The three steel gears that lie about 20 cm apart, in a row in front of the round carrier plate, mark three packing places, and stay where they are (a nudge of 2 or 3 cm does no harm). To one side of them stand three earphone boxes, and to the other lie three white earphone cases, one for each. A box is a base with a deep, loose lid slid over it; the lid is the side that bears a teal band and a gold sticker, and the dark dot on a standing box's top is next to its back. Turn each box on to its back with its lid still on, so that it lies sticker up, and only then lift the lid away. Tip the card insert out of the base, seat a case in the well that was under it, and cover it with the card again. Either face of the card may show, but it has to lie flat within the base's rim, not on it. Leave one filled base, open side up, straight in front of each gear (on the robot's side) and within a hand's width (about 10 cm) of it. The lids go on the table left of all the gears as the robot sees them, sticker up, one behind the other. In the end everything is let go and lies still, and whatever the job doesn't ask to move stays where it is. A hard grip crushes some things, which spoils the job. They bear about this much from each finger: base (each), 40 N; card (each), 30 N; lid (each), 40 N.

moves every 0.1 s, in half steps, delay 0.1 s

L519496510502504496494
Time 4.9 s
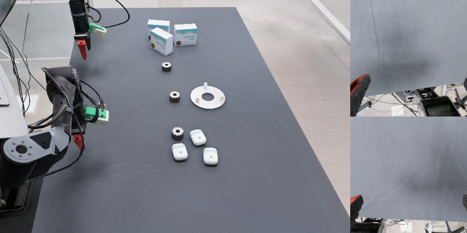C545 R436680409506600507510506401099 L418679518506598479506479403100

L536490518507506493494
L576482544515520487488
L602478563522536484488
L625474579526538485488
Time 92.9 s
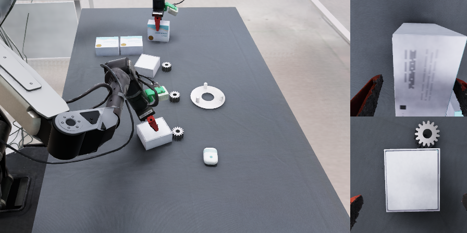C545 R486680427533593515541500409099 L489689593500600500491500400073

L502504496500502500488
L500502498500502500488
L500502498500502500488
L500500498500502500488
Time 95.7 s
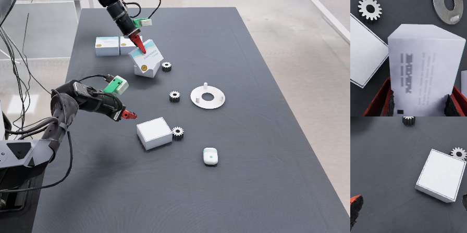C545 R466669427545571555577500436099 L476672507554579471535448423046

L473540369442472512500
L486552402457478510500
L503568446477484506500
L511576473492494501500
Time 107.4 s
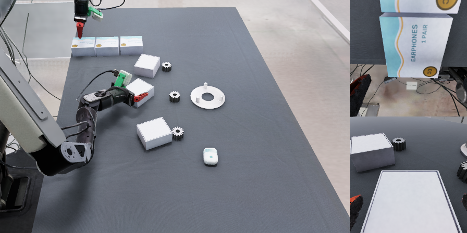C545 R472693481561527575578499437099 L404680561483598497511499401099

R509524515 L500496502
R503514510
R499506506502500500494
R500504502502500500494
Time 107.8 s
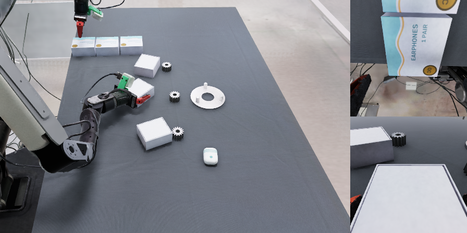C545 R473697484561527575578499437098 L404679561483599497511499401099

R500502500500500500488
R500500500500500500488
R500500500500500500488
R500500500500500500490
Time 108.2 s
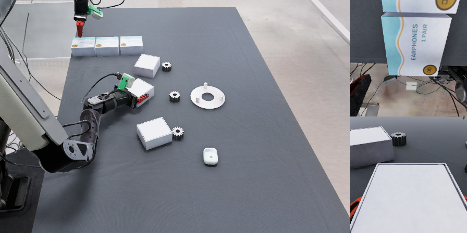C545 R473697484561526575578500437083 L404679561483599497511499401099

R502500500500500500492
R502500500500500500494
R502484500500500498494
R504468498498500496504
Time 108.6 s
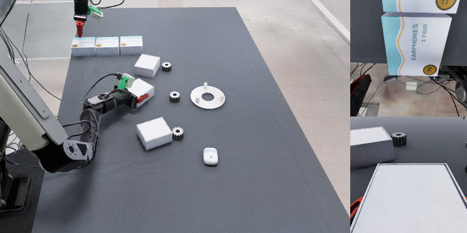C545 R473697484561526575578500437083 L404679561483599497511499401099

R497458492507504513500
R491452485513510531500
R483450470520518556500
R476448459525526575500
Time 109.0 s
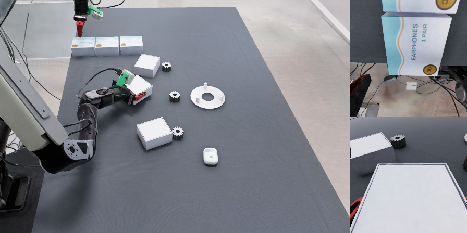C545 R471692482560533573572517433083 L404679561483599497511499401099

R471450451520530584500
R467454446513534588500
R463462446501538587500
R459472446491538586500
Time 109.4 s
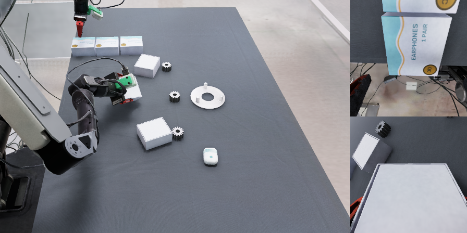C545 R460687471543565562518561423083 L404679561483599497511499401099

R453482445478544582500
R454488443464548577500
R455498447457548570500
R456504455455546568500
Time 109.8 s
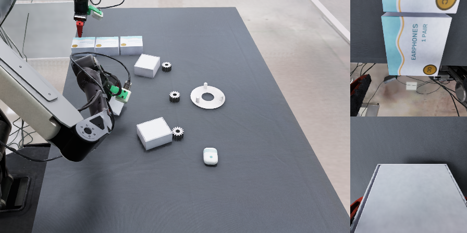C545 R449688458515592536462539416083 L404679561483599497511499401099

R469510465470532559500
R480508478489522553500
R487508487509514549500
R495508489523508547500
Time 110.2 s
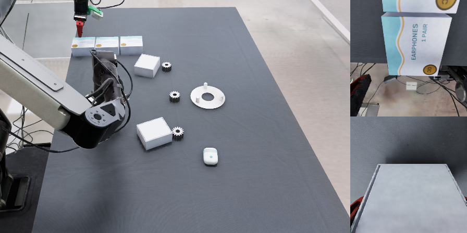C545 R441690453478595521438503422083 L404679561483599497511499401099

R499504492526504537500
R499502494521504530500
R496500498510502517500
R500502498503504506500
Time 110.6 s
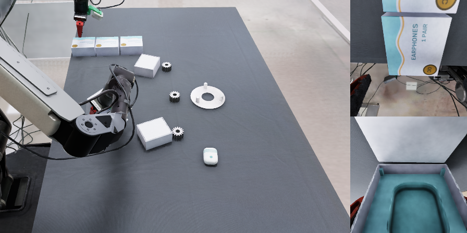C545 R440690453457583535437500423083 L404679561483599497511499401099

hold
hold
hold
hold
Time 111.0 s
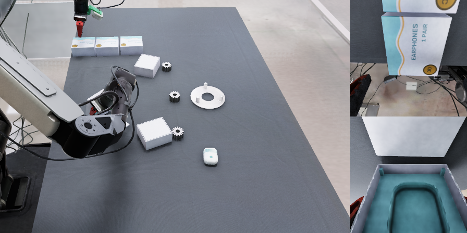C545 R440690453456582537436500423083 L404679561483599497511499401099

R498484500
R498472504
R503470508506490484500
R515474514511480469500
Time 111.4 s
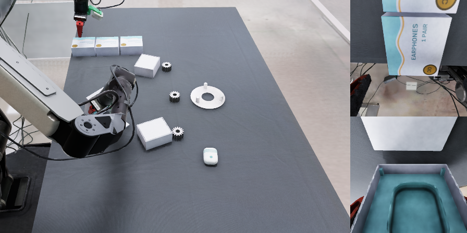C545 R439688454457582537437502422083 L404679561483599497511499401099

R532482521520468444500
R546488527526460426500
R553492536529458414500
R558496538529462410500
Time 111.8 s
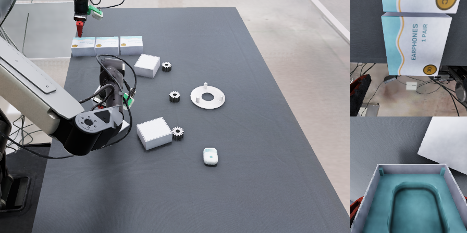C545 R448686458485589542463535414083 L404679561483599497511499401099

R560506544523466410500
R562516546519470407500
R565522551512474405500
R563528557506480404500
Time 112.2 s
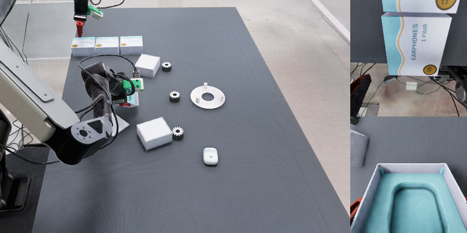C545 R466685466534575557519554418083 L404679561483599497511499401099

R567536557492486403500
R563540557482492402500
R547538549482496420500
R532536541482496438500
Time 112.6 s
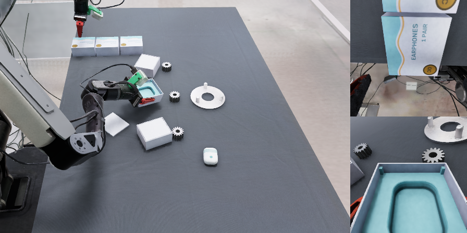C545 R484690475574537556556513418083 L404679561483599497511499401099

R513532527490498465500
R504530517498500484500
R497520512
R499512506
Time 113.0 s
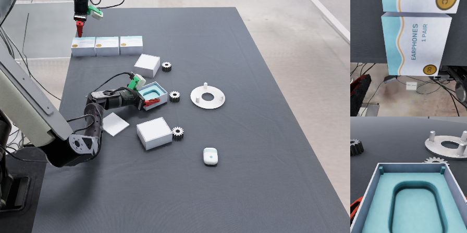C545 R486696477579527555557499418083 L404679561483599497511499401099

R499502506502498498518
R500500504500500500518
R500498502500500500512
R500496504
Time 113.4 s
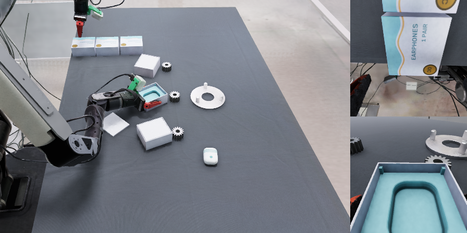C545 R487697477579527555558498418099 L404679561483599497511499401099

R500498504
R500496504
R498498504
R500498504
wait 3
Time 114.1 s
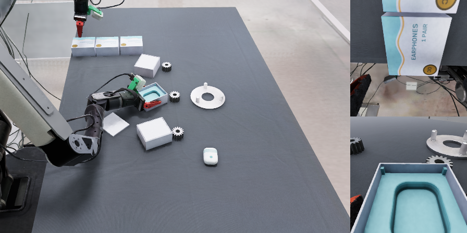C545 R487697478579526556558499418099 L404679561483599497511499401099

hold
R500480496
R499462494500500498500
R501436488
R510428477500502498500
R537440451503512512500
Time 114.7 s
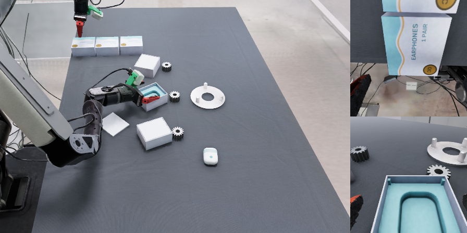C545 R485690478579526556558500419099 L404679561483599497511499401099

R563460430505522527500
R592470401510536541494
R608470384513546550494
R615470377513558552488
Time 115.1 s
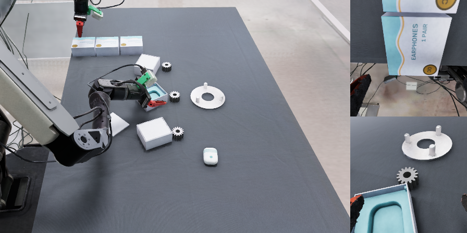C545 R495686465578545544540520410096 L404679561483599497511499401099

R617468377511566551488
R615472381511576551488
R615470381511584549490
R606472390511592545494
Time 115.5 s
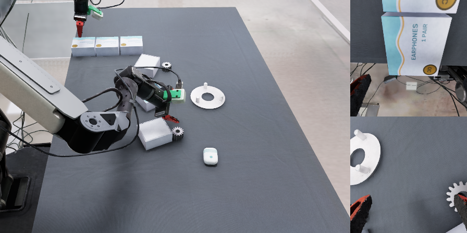C545 R513686441566574513481534408079 L404679561483599497511499401099

R596476401514598542500
R580480422514602536500
R571482431515604534500
R558488446513598529500
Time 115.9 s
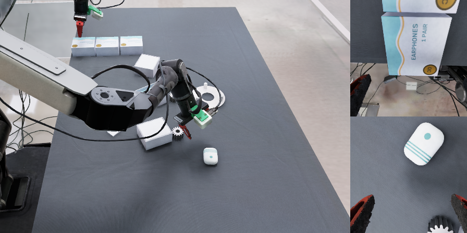C545 R528685419536592483416524451075 L404679561483599497511499401099

R551492453512592525500
R531504473510562519500
R517514490507538511500
R506520501503516506500
